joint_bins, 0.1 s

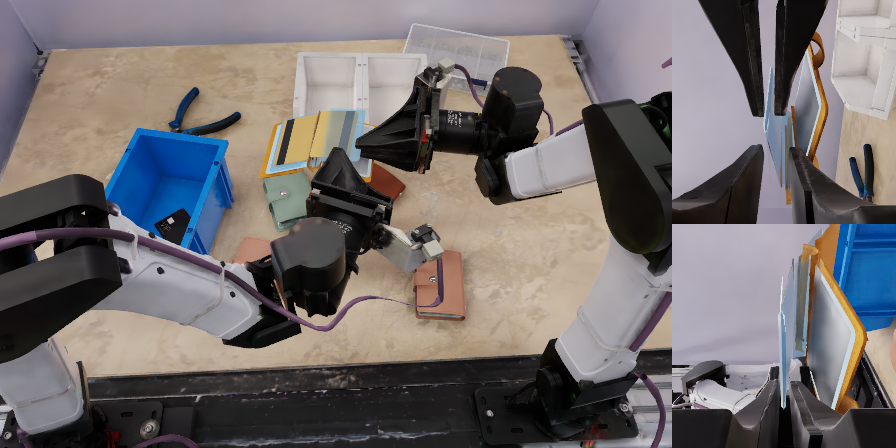R joints 10 104 42 61 -70 90, 316 -73 200, 18 98 0, -2 0 -100, 6. L joints -70 105 43 61 -48 90, 284 -38 196, 93 -38 -2, -2 0 -100, 17. Camera -119 -15 702, 53 -2 -85, -4 -100 0

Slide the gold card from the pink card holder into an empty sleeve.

128 128 128 128 128 128 0 128 129 128 128 129 127 51
